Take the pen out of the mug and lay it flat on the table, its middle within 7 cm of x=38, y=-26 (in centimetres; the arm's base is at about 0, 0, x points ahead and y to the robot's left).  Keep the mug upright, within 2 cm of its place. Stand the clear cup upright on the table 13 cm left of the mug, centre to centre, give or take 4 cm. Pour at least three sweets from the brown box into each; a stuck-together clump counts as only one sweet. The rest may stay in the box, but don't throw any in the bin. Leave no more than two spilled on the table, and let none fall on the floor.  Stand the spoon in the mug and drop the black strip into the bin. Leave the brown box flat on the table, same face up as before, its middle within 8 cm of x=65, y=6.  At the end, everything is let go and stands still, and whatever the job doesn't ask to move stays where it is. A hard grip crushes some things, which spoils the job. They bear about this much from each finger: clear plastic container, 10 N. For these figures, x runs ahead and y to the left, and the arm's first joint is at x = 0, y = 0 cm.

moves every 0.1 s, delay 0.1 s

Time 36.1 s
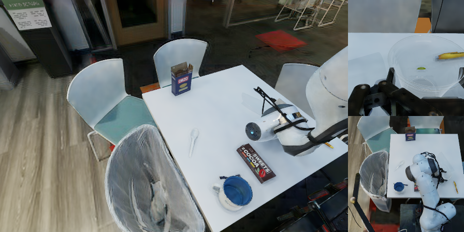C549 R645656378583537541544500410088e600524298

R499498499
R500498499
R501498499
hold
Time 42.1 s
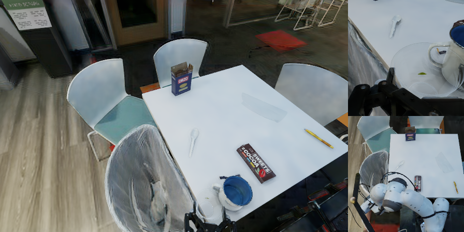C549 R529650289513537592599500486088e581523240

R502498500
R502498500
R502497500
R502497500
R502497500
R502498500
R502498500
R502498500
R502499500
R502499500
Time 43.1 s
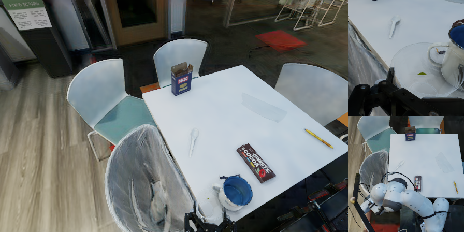C549 R529649289514537592599500485088e581522240

hold
hold
hold
hold
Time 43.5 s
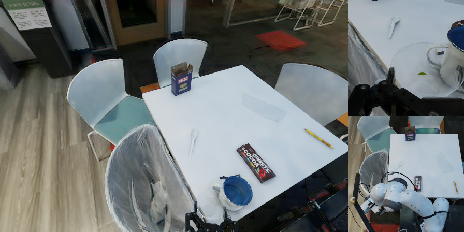C549 R530649289514537592599500485088e581522240

hold
R500503499
R501506499
R501509499
R501511499
R500514499
R499517500
R499521500
R498523500
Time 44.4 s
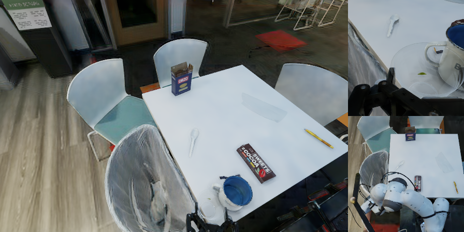C549 R530651289514537592599499486088e581522240

R497523500
R495521501
R493518501
R492514501501501503500
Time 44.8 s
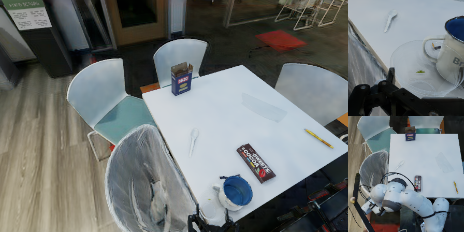C549 R532654288514538592599497486088e580524240

R492512501501501503500
R492511501501501503500
R493511501501501503500
R493511501
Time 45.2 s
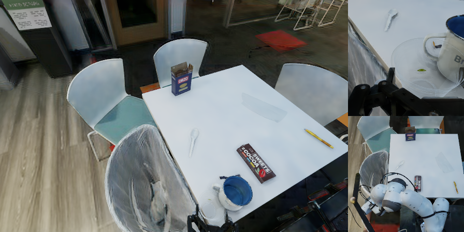C549 R531655288514538592599498486088e580525240

R494510501
R496507502
R497504502
R498500502
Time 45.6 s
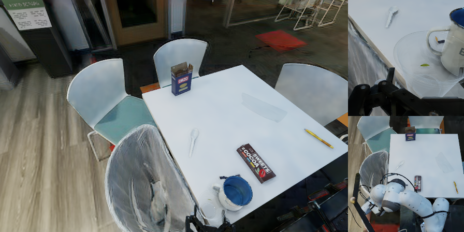C549 R530657288514538592599500485088e579528240

R499497502
R500496501
R500496500
R501496500
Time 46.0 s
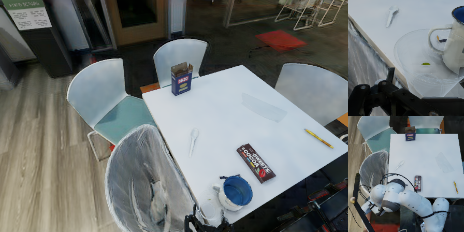C549 R529658289514537592599500485088e579529240

R501496500
R501496500
R501496500
R501496500
R501497500
R501497500
R501497500
R502498499
R502498499
R502499499
hold
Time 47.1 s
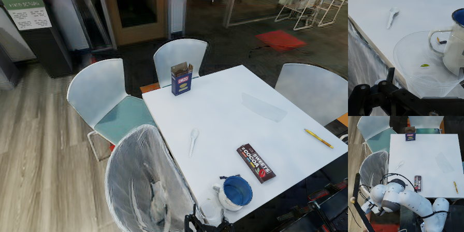C549 R529657289514537592599500485088e579528240

hold
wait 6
R499500495
R498498489
R496495475
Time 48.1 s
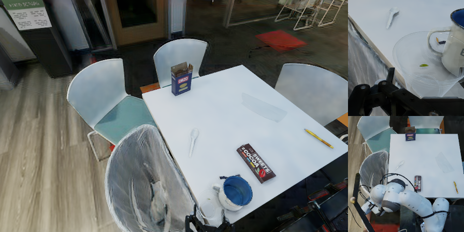C549 R530657288514537592599500485088e579528240

R494491464
R495483460499506504500
R496477462499512507500
R497465472498521513500
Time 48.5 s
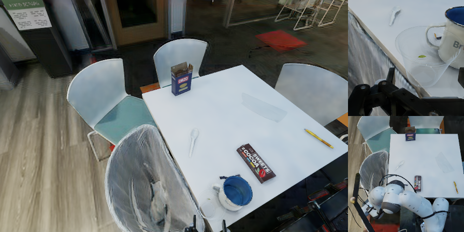C549 R528653277514538592599502484088e580525237

R498456482497527517500
R502451492496534522500
R506450497495538524500
R517458509494540526500
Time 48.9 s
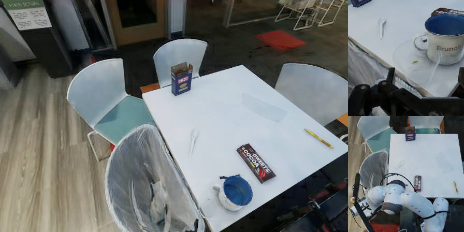C549 R528641273527542586591517463088e583520237

R526467519494541526500
R537480530494541527500
R546490537494541527500
R551498540494540528500
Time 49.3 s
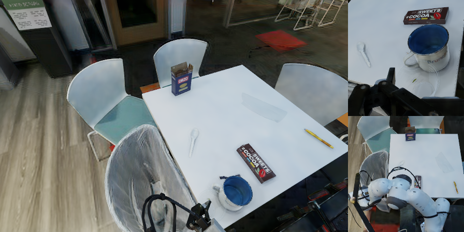C549 R534630279546555570563536431088e589509245

R553500541494540528500
R553501539495540529500
R552500538495540529500
R550500536495540530500
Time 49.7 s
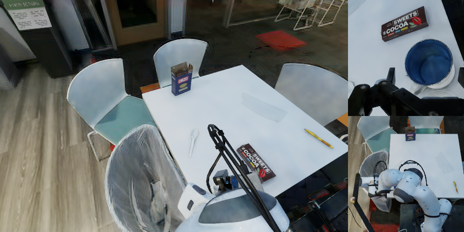C549 R548630293552570548521544413088e599498255

R549499536495540530500
R548500536495540530500
R546501536496540530500
R544504535496540530500
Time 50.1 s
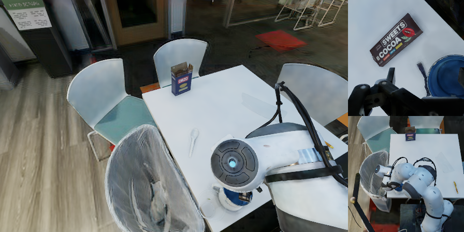C549 R564631308543587523469539413088e614488263

R542506535496540529500
R538509534497538528500
R535511534497537527500
R529512530498533524500
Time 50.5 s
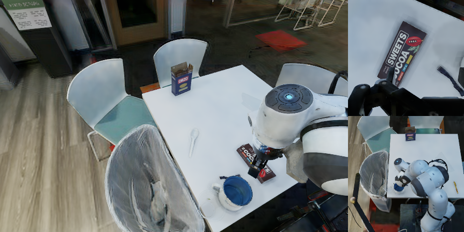C549 R576634318527596508435524428088e624484267

R524512527498529521500
R518511524499523517500
R513509522499518514500
R508507518500513511500
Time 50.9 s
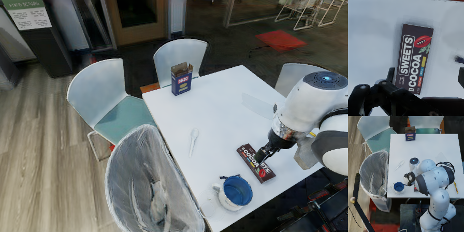C549 R586638325507600500412506452088e629483271

R503506515500509508500
R499505512500505505500
R496504510501503503500
R495503510501501503500
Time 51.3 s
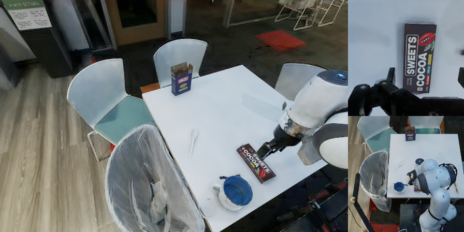C549 R588639326502600499409502459088e631483272

R495503509
R496503509
R497503510
R497503509
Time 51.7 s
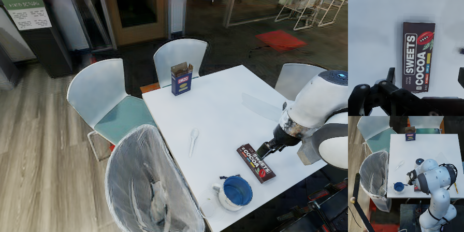C549 R587639327501600500409501459088e630483273

R498503507
R497502505
R496501504
R497500502
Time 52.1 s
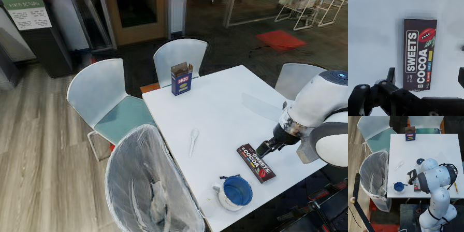C549 R587640328500600500409500459088e630483274

R498499501
hold
hold
hold
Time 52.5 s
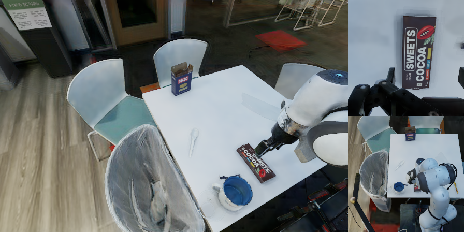C549 R586640329500600500409500459088e629484274

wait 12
R500505500
R501510500
R501526499500501500500
R502542499
R501555500
R501563502
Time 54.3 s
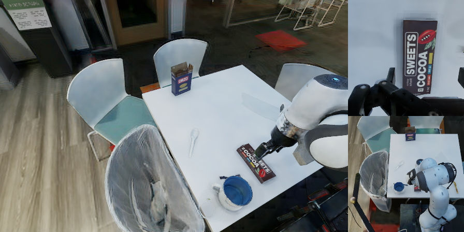C549 R587646327500600499408500460088e626487278

R499559504
R497554506
R496541507
R495530507
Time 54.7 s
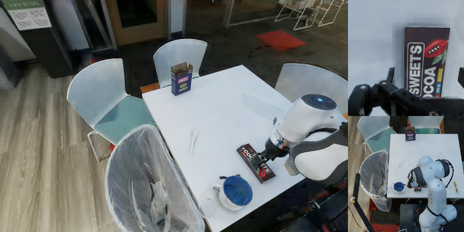C549 R588660326501600499408501460088e618495286

R495519507
R496512506
R496508505
R497506505
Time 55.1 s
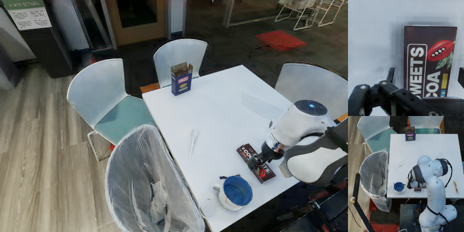C549 R588664327501600498408501460088e616498290

R497506504
R498506504
R499506503
R499505502
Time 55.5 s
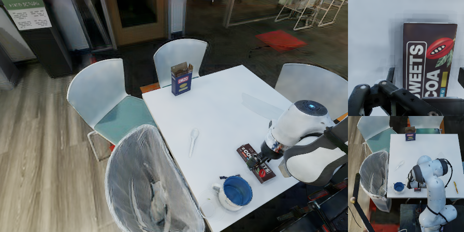C549 R587664328500600499408500460088e616499290

R499503501
hold
hold
hold
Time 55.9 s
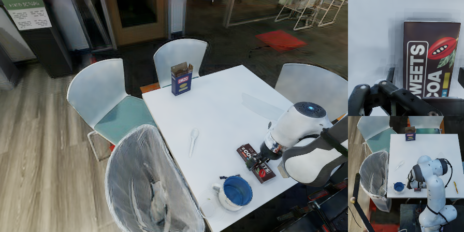C549 R587665328500600500408500460088e615500291

hold
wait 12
R501499499500501500460
R501499499500501500460
R501499499500501500460
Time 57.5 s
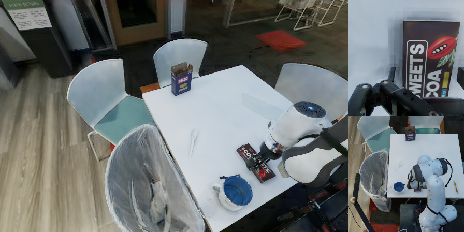C549 R587665328500600500408500460075e615500291

R501499499500500499460
R501499499500500499460
R501500499500500499460
R501500499500500499460
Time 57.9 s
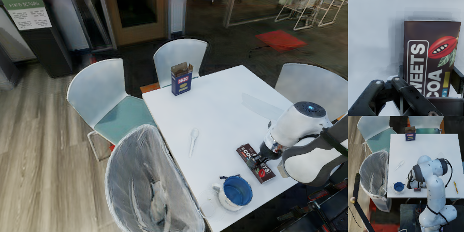C549 R587665328500600500408500460064e615500291

R502500499500501499460
hold
hold
hold
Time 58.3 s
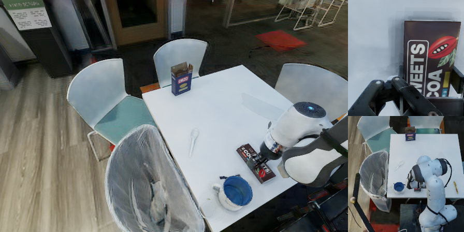C549 R587665328500600500408500460064e615500291

hold
hold
hold
hold
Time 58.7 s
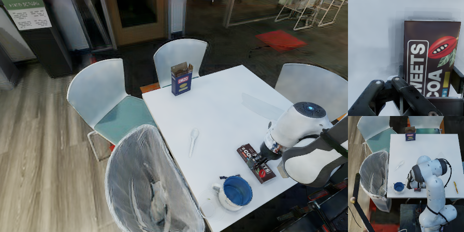C549 R587665328501600500408500461064e615499290

hold
R500496500
R500492500
R499480500
R499469500
R496454496500498501490
R494442492
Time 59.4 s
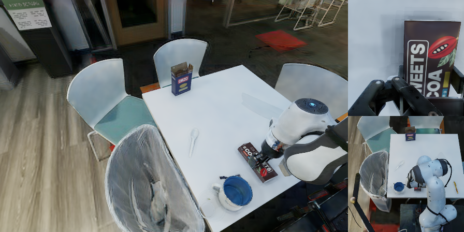C549 R587660328501600499408501461064e618495285

R489434481499495500490
R485431472499493500490
R477439457499489499490
R472449447499488499490
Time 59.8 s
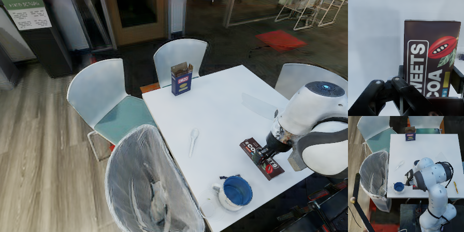C549 R582642321501600497410500456064e626485273

R467465439499487499490
R464478436499487499490
R462489435499486499490
R461495435500486498490
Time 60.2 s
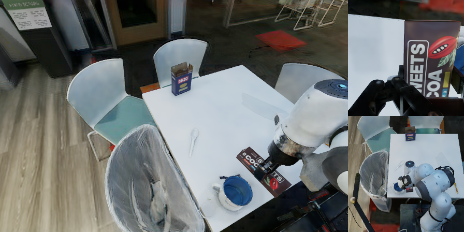C549 R571633301503600494416499445064e632480262

R460498437500487498490
R459499439499487498490
R459498446499488499490
R459498452499489499490
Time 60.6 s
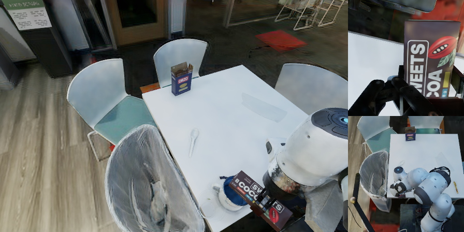C549 R562632280506600493424500435064e630480257

R462502462498492498490
R465507468496493496490
R470515480493495494490
R474522488491497492490
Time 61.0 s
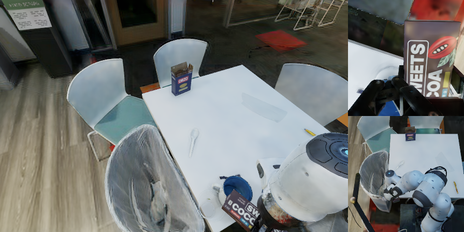C549 R556631269509599492429501429064e628480255

R478523496491498492490
R480522501492498494490
R482517503494498497490
R484512504496498499490
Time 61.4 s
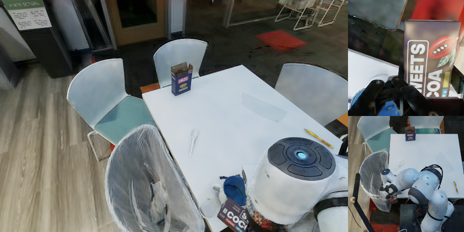C549 R553635266517597485430502429064e620483257

R487508504497498500490
R488506504
R488505504
R489505504
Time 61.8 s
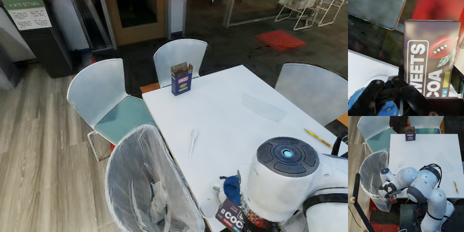C549 R552636266518597485430502429064e618485259

R490506503
R493505502
R496504500
R498502499
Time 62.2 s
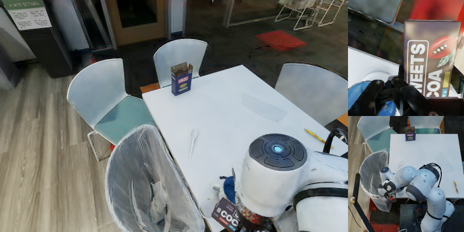C549 R550638268518597483431500428064e616486260

hold
R501498499
R501498500
R502498500
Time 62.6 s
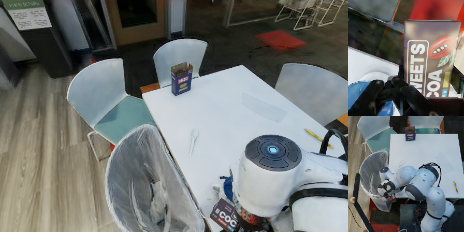C549 R549638267518597483431500427064e615486261

R502498500
R502498500
R502498500
R502498500
R502498500
R502498500
R502498500
R502498500
R502499500
R502499500
hold
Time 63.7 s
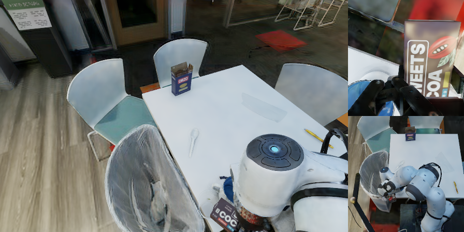C549 R549637267518597483431500427064e616486260

hold
hold
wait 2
R499496501496500496490
R497491502492500491490
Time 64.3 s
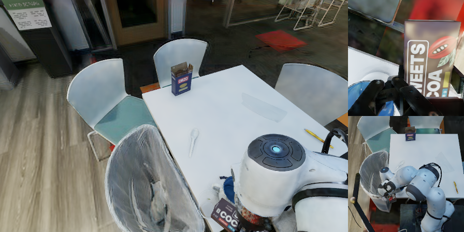C549 R550637267518597483431500427064e616486260

R493485506487500486490
R486481510483500483490
R486496508492499494490
R489514505502499505490
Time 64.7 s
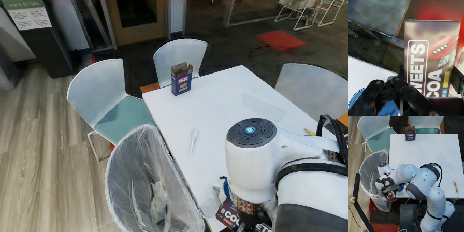C549 R551630268530591472430501429064e616487262

R495526498509498512490
R501528494513498514490
R503519494510498511490
R503509497507498507490
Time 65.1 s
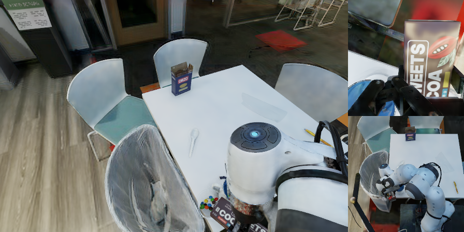C549 R549636267522595478430499429064e615487262

R501502501505499504490
R498500504504499503490
R497501504503499502490
R497502504503499502490
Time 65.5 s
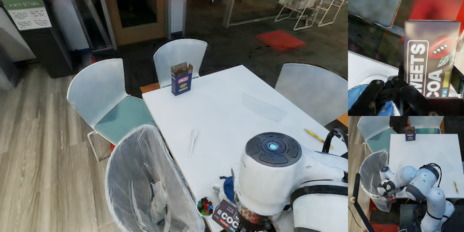C549 R550637267518596481431499428064e616486260

R498502503
R499502501
hold
hold
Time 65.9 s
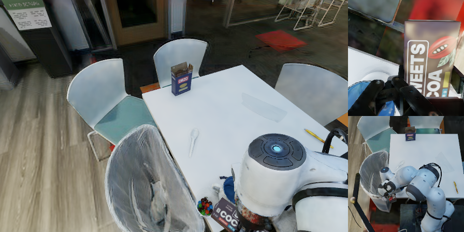C549 R550637267517597483431500428064e616486260

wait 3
R500499500501500501490
R501499500503500502490
R506497501506500506490
R511494502508500508490
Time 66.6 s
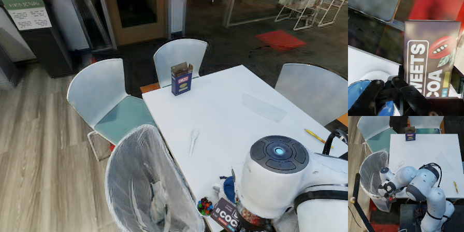C549 R549638268515598486431500428064e617485260

R524492506507500508490
R535490510506500506490
R546490518504500503490
R553491524
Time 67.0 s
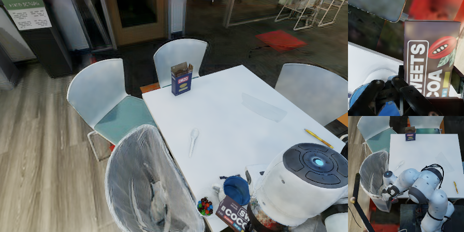C549 R556637269509599492431500428064e623482258

R551492526498499498490
R546493526495499496490
R532494519493499495490
R521495512493499494490
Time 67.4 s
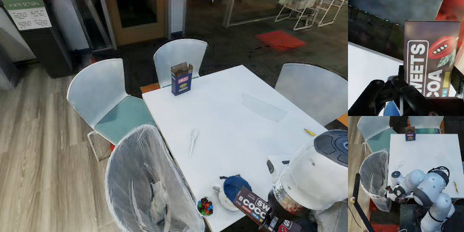C549 R570636277512599491430501429064e630480257

R509490505490499492490
R501486502487499489490
R493481504483499486490
R488479507481499485490
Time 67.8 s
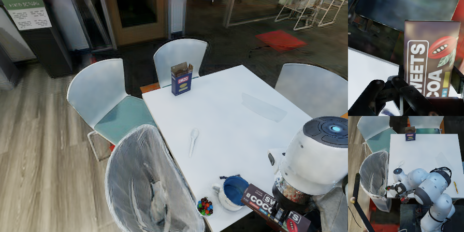C549 R574633277521596483430503428064e630480258

R486482508480499484490
R485486508480500485490
R485492506482500487490
R485496505484500489490
